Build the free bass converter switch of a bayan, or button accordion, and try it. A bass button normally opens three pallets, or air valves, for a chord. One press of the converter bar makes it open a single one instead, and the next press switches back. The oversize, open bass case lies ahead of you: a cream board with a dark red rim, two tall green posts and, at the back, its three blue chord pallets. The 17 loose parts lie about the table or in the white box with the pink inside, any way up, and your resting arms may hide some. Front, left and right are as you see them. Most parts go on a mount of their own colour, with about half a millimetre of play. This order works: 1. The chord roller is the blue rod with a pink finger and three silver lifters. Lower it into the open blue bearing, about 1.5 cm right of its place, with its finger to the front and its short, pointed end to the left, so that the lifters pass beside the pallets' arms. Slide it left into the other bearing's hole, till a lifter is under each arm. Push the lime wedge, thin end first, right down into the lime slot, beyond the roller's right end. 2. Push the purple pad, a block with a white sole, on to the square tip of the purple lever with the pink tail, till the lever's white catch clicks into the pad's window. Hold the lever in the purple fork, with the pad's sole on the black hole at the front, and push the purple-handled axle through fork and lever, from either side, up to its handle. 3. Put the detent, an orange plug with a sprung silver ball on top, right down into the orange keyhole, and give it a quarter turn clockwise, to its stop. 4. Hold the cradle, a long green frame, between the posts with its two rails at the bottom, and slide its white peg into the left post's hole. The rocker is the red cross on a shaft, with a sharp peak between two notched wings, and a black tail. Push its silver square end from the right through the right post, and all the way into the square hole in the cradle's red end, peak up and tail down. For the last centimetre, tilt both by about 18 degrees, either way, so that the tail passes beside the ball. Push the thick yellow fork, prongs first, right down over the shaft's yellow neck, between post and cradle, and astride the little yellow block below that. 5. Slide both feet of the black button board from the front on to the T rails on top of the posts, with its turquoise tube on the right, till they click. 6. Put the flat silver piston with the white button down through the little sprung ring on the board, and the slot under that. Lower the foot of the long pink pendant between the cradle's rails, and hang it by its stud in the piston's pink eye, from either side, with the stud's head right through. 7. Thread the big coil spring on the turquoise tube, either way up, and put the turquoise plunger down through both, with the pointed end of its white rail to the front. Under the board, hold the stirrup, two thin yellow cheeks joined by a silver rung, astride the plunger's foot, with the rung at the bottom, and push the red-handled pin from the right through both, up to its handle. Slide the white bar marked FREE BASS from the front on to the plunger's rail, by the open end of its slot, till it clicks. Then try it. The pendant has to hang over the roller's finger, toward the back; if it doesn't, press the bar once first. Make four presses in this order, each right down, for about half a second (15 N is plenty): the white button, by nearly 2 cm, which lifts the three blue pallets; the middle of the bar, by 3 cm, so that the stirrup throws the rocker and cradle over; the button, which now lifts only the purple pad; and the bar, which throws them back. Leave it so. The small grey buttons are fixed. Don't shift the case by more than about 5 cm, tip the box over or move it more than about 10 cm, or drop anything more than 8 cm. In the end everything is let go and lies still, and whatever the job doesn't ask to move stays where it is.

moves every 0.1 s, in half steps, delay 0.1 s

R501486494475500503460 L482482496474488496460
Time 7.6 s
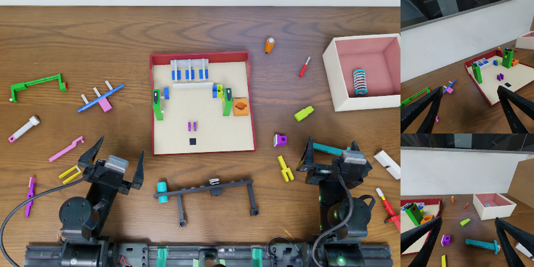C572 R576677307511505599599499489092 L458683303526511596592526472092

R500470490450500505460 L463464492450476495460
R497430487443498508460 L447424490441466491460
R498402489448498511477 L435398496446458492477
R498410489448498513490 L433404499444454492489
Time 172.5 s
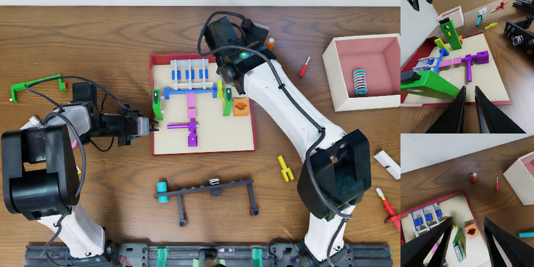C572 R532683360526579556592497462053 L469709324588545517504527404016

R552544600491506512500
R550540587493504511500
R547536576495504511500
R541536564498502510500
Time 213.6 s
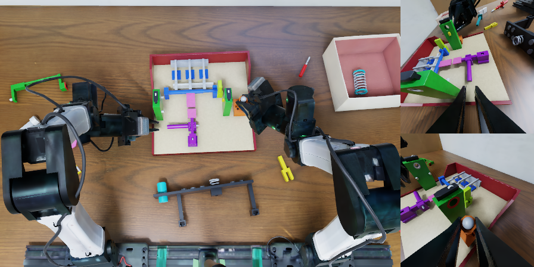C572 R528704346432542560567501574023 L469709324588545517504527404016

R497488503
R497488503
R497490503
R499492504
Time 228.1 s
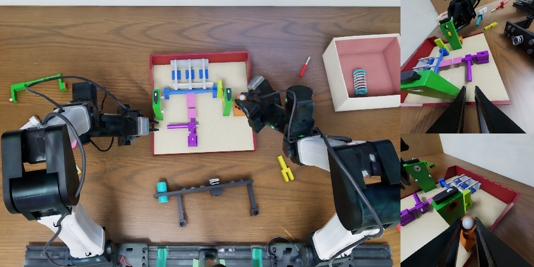C572 R527704347431539561567501575023 L469709324588545517504527404016

R499516496
R499516496
R499516496
R499516496
R499516496
R501514496
R503514497
R503514497
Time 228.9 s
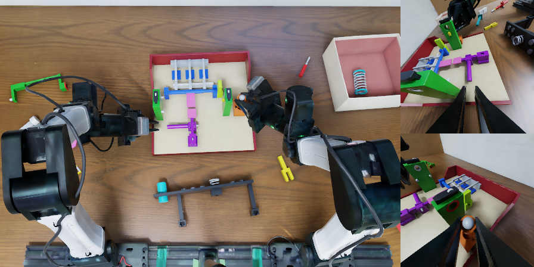C572 R527704347431539561566500575023 L469709324588545517504527404016

R501514496
R501514496
R501514496
R501514496
R501514496
R501514496
R501506496496502499490
R500498498
R498490498496506499490
R498480500496508499490
R502478500498526500490
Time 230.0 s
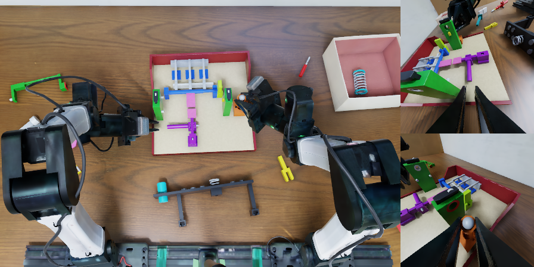C572 R527704347431540561567500575023 L469709324588545517504527404016

R504476501500544502490
R506478501499558504490
R510478502499566506490
R509478504500568508490
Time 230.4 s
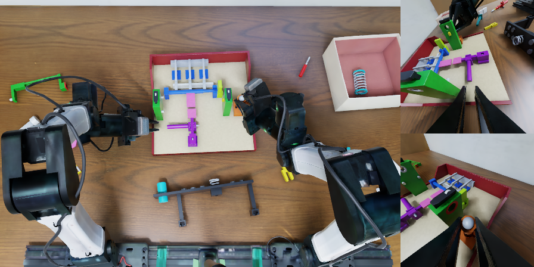C572 R528704346446543573580499560023 L469709324588545517504527404016

R511478505500570508490
R511480505502566511490
R514480503504564511490
R512484503504558511490
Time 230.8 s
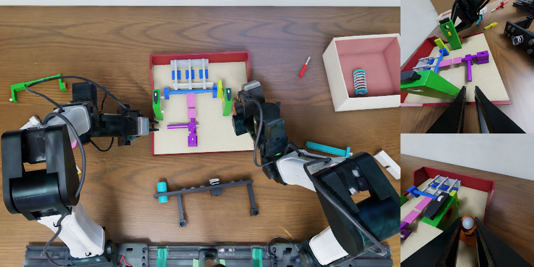C572 R528704346472543586595498532023 L469709324588545517504527404016

R511486507504554509490
R504484509504538509490
R505484507504524509490
R501482506506512510490
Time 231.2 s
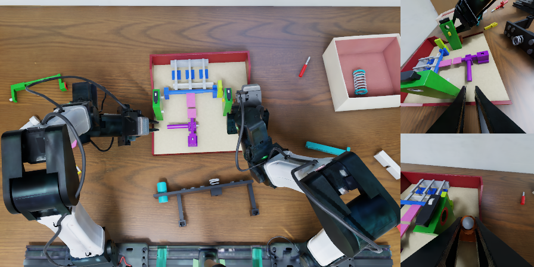C572 R530704345492543590599498510023 L469709324588545517504527404016

R497482505505506507490
R497482505505504505490
R497480505505504505490
R497482505505504505490
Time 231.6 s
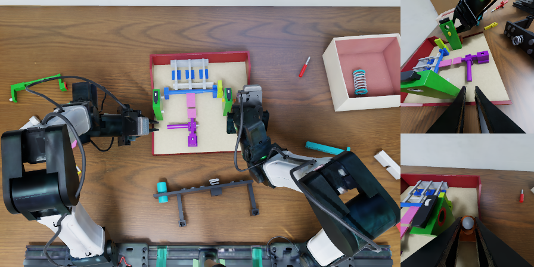C572 R530705345494543590600500507023 L469709324588545517504527404016

R497482505505502503490
R495482505
R495484505
R497484505
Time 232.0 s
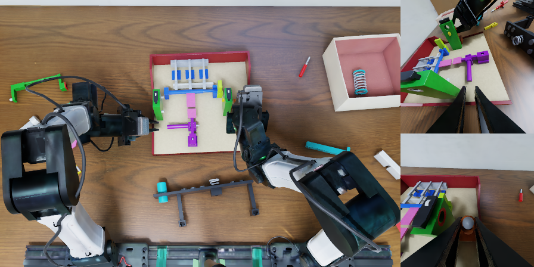C572 R530704345495543590600500506023 L469709324588545517504527404016

R495484505
R497484505
R497484505
R497486505
R497486505
R497488503
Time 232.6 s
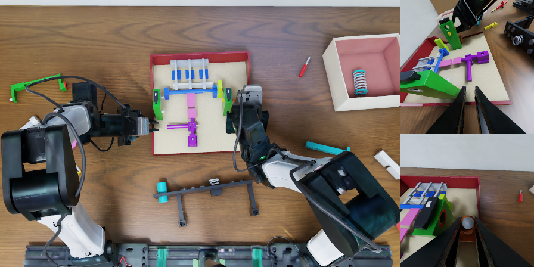C572 R530704345495542590600500506023 L469709324588545517504527404016

R498492502
hold
hold
hold
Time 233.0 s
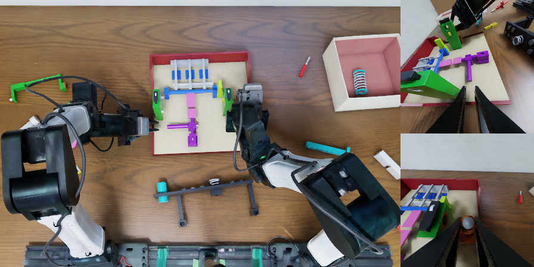C572 R530703346494541591600501506023 L469709324588545517504527404016

R504504501500502502490
R508508502
R508508502
R506510499
R507514497
R507514497
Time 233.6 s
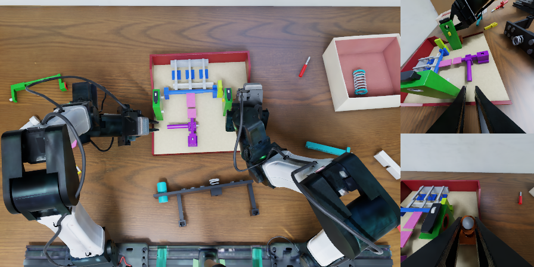C572 R530702346494540591600502506023 L469709324588545517504527404016

R507514497
R507514497
R507514497
R507514497
R507514497
R505514497
R503514497
R503514495
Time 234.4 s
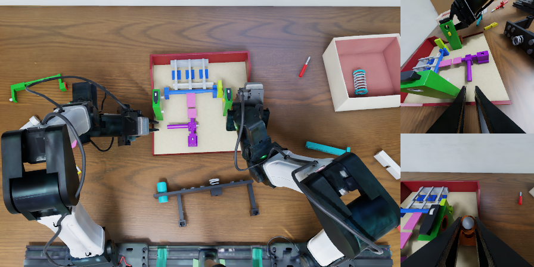C572 R530702346494540591600502506023 L469709324588545517504527404016

R503510497
R503508497
R503506497
R503504497
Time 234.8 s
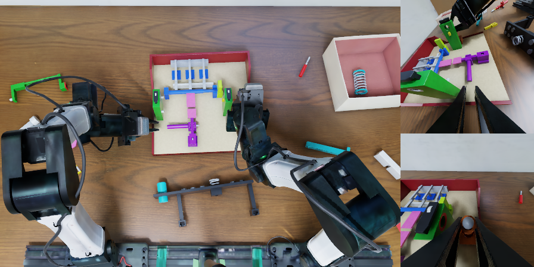C572 R530703346494541591600502506023 L469709324588545517504527404016

hold
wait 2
R496502499500500500507
R492504498
R492508498
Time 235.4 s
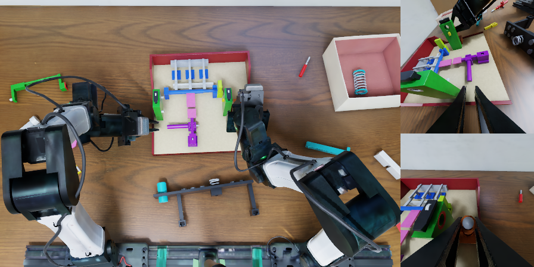C572 R530704346494541591600502505023 L469709324588545517504527404016

R492510498
R494512499
R497516497
R497516495
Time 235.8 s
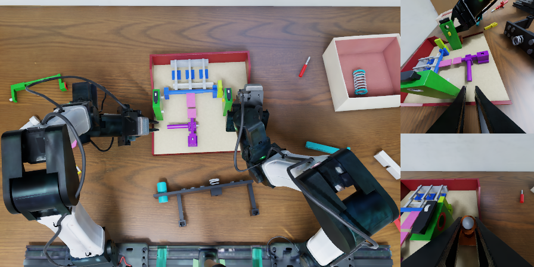C572 R530704346494540591600503505023 L469709324588545517504527404016

R497516493
R498516491495498495500
R498516491497498495500
R496516491497498495500
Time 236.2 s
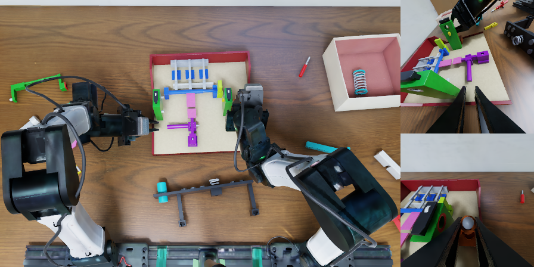C572 R530704347494539592600503505023 L469709324588545517504527404016

R498516491495498495500
R499516494495500495500
R499516494495500495500
R499516494495500495500
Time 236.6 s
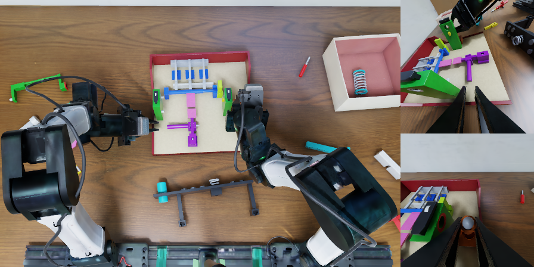C572 R530704347494539592600503505023 L469709324588545517504527404016

R499514494495500497500
R499512496
R499512496
R499512496
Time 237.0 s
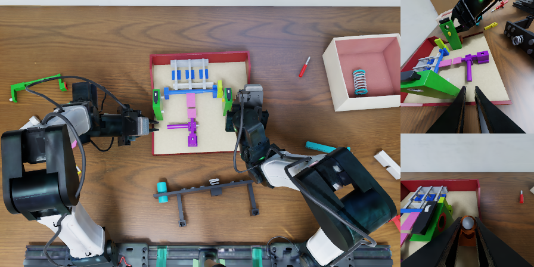C572 R530704346495539592600503504023 L469709324588545517504527404016

R499510496
R499510496
R499512496
R499512496
R499512496
R499512496
R499512496
R499504496
R499498496
R499492496
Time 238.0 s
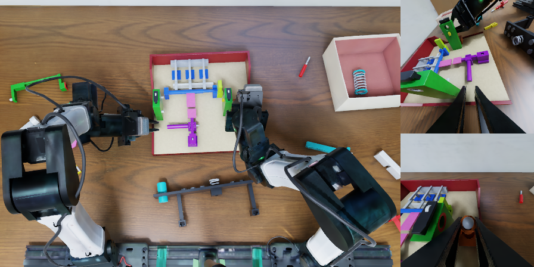C572 R530704346495539592600502504023 L469709324588545517504527404016

R501486496
R501486496
R498486500
R498486502
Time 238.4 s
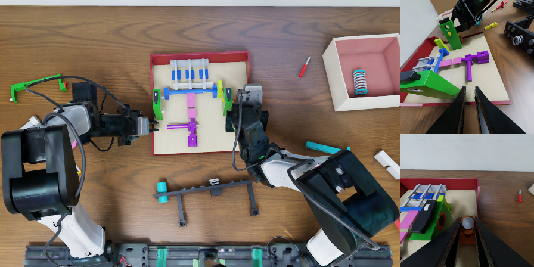C572 R530704346496541591600501504023 L469709324588545517504527404016

R498486500
R498486502
R498486500
R498484502
R497484503505498503500
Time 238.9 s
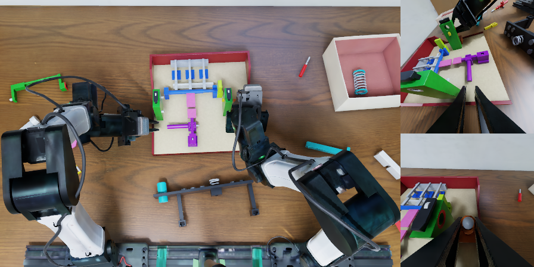C572 R530705345496543590600500505023 L469709324588545517504527404016

R499482506507500504500
R499482504505500503500
R499482504505500503500
R497482503505500503500
R497484503505500503500
R497484503505500503500
R499486504
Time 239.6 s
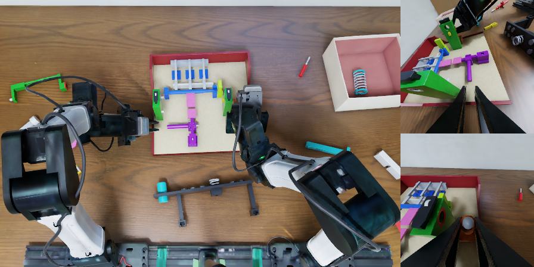C572 R530705345495543590600500505023 L469709324588545517504527404016

R497488505
R497490503
R499492504
R499492504
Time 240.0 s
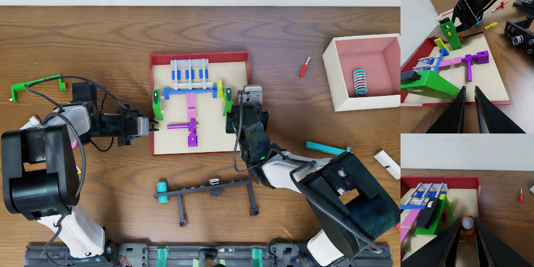C572 R530704345494542591600501506023 L469709324588545517504527404016

R499496504
R499496504
R500498502
hold
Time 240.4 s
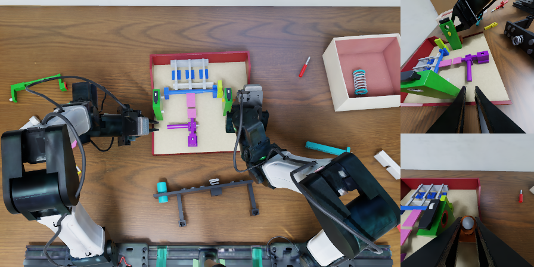C572 R530703345494541591600502506023 L469709324588545517504527404016

R503500503
R507502506500502500500
R507504504
R509506504
R509506504
R510508502
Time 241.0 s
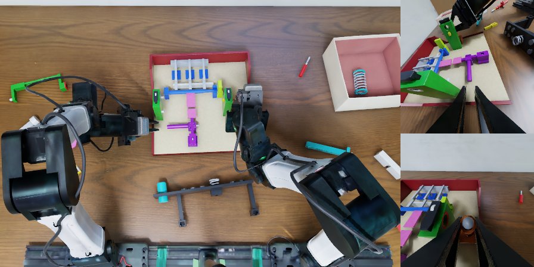C572 R530703346494541591600502506023 L469709324588545517504527404016

R510508502
R510508502
R510508502
R506508501
R502508498
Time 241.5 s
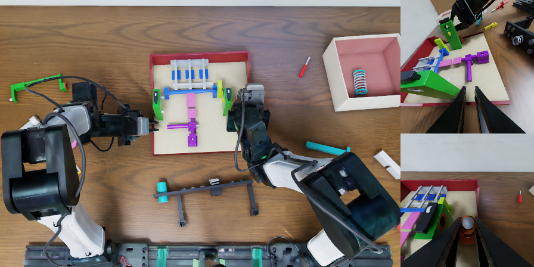C572 R530703346495541591600502505023 L469709324588545517504527404016

R502508498
R502508498
R502508498
R500508498
R500508498
R500508498
R500506498
R500504498
hold
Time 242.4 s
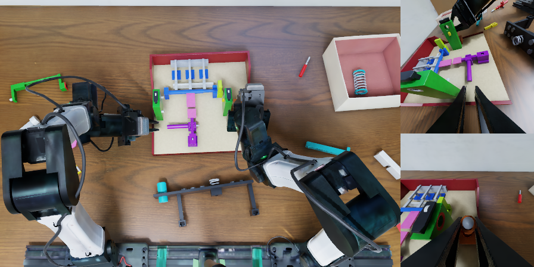C572 R531703346495541591600502505023 L469709324588545517504527404016

hold
R495504497
R489504493498498498500
R489504493
R493500496
R493500496
R493500496
R493500496
R493500496
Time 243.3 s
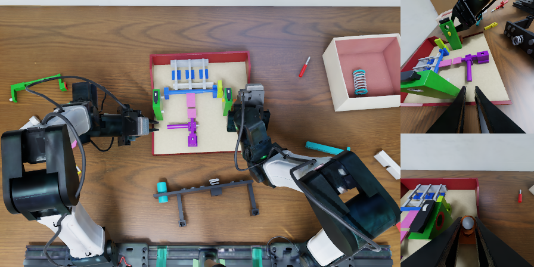C572 R531704346495541591600502505023 L469709324588545517504527404016

R495500497
hold
hold
hold
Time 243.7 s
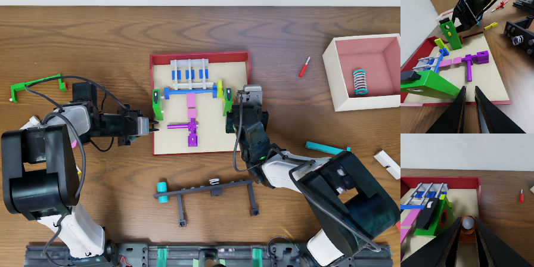C572 R530704345494542591600501506023 L469709324588545517504527404016

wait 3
R503498503
R507498506502502500500
R507498506
R505498505
R505498503
R505498505
R505498503
R503498503
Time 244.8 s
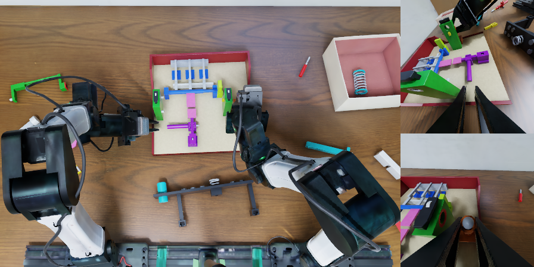C572 R530704345495542591600501505023 L469709324588545517504527404016

R503498503
R503500503
R504500501
R504500501
R504500501
R504500501
hold
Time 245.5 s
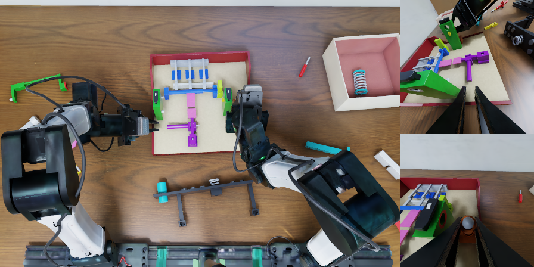C572 R530704346495541591600501505023 L469709324588545517504527404016

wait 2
R498502500
R494504499500498500500
R494508499
R494512499
R495514497
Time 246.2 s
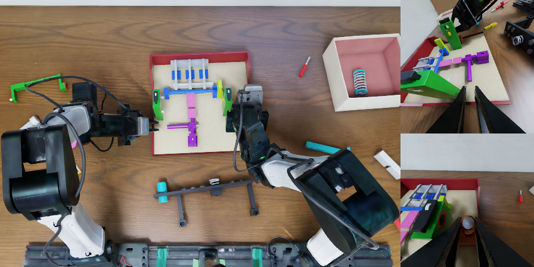C572 R530704346495540591600501505023 L469709324588545517504527404016

R495518495
R495518493
R496518491494498499500
R496518491494496499500
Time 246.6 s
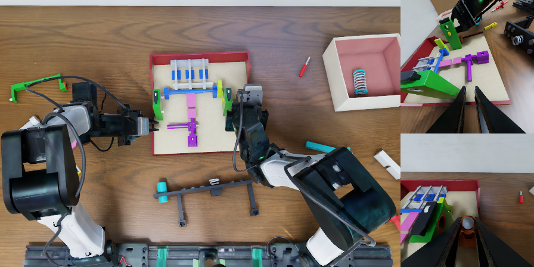C572 R530704347495539592600502504023 L469709324588545517504527404016

R496518491494496499500
R496518491494496499500
R496518491494496499500
R496518491494498499500
R496516491494498499500
R498516491494498499500
R499516494494498499500
R499516494
R499514494
R501512494
R501512494
R501512496
R501512496
R501512496
R501512496
R501512494
R501512494
R501512496
R501512496
R505504497
R507498497
R507492497
R505486497
R502486498
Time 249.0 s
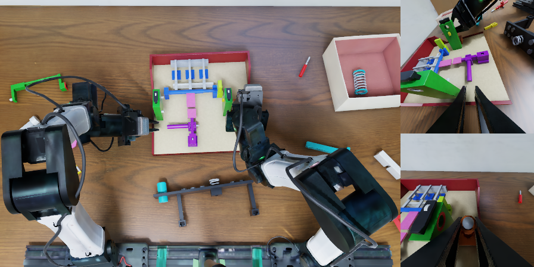C572 R530704346496540591600501504023 L469709324588545517504527404016

R502486500
R502484502
R502486502
R502484502
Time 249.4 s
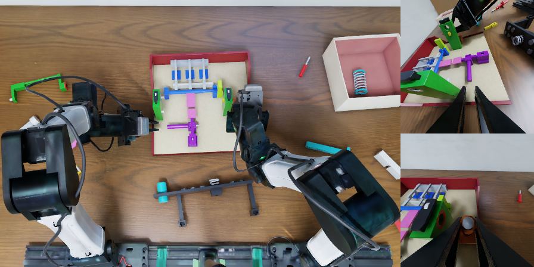C572 R530704346496541591600501505023 L469709324588545517504527404016

R501486504
R503482507505502503500
R503480507506504501500
R503480505506504501500
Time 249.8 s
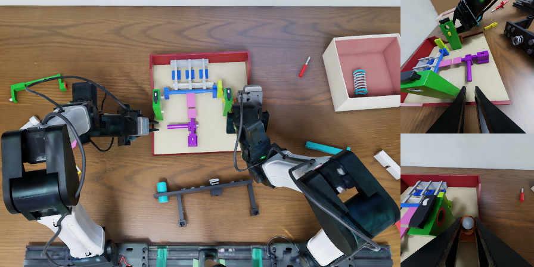C572 R530705345494543590600501506023 L469709324588545517504527404016

R503480507506504501500
R503482505506504501500
R503482505506504501500
R503482505506502501500
R501484504
R499490504
R499494504
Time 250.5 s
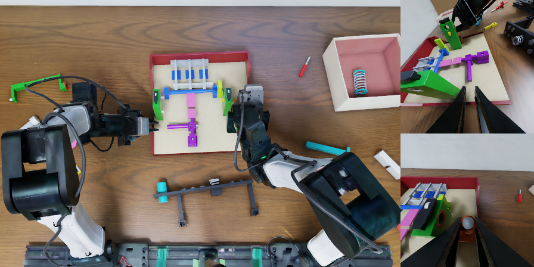C572 R531704345495542590600500505023 L469709324588545517504527404016

R497494503
R497494503
R497496503
R498498502
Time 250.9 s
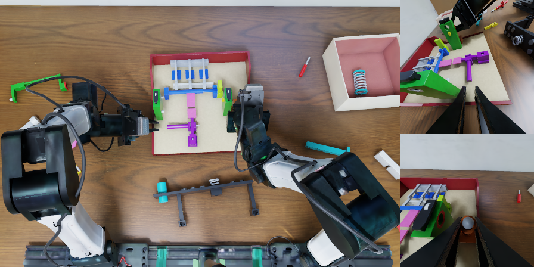C572 R531703345495542591600501505023 L469709324588545517504527404016

hold
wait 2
R498502502
R498504502
R498506500
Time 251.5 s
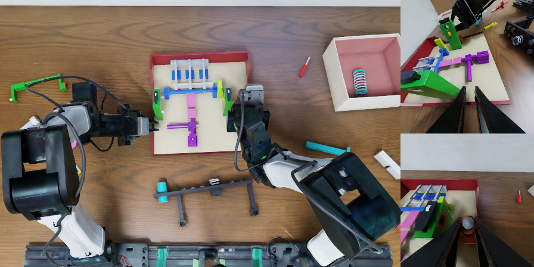C572 R531703346495541591600501505023 L469709324588545517504527404016

R498506500
R500508500
R500508500
R500508500
R498508500
R498508500
R498508500
R500508500
R500508498
R500506500
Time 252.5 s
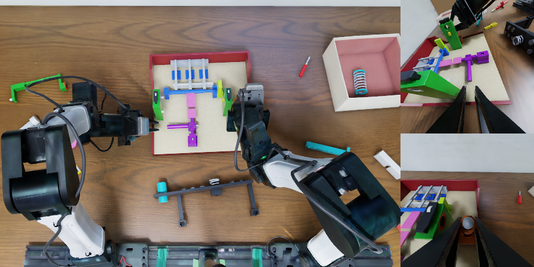C572 R530703346495541591600501505023 L469709324588545517504527404016

R500504500
hold
hold
hold
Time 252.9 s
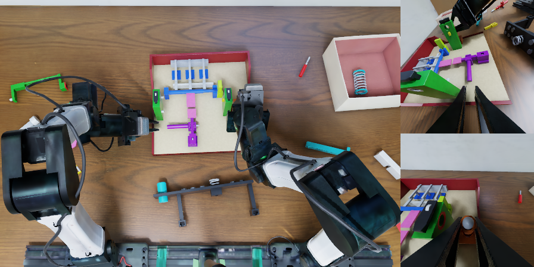C572 R530703346495541591600501505023 L469709324588545517504527404016

hold
R497502497
R495506495
R495504495
R495502495
R497500495
R497500495
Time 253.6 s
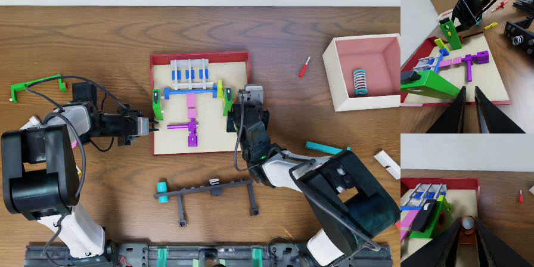C572 R530704346495541591600501505023 L469709324588545517504527404016

R497500495
hold
hold
hold
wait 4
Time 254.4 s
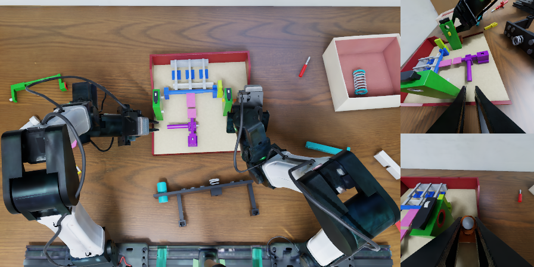C572 R530704345495541591600500505023 L469709324588545517504527404016

R500502502
R500504502
R500508500
R500514500
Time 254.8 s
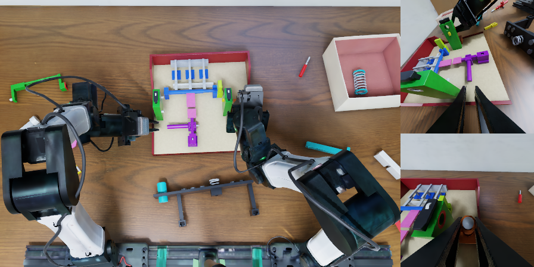C572 R530704346495540591600501505023 L469709324588545517504527404016

R500516498
R500518498
R500518498
R501518496
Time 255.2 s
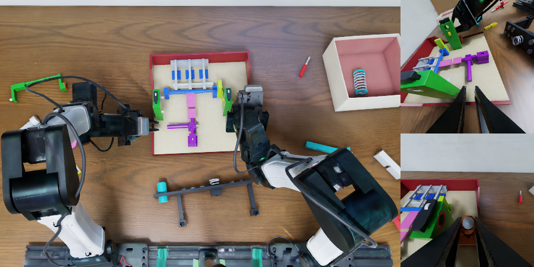C572 R530704346495539592600501505023 L469709324588545517504527404016

R501518496494500499500
R501518496494500499500
R501518496494500499500
R501518496495498497500
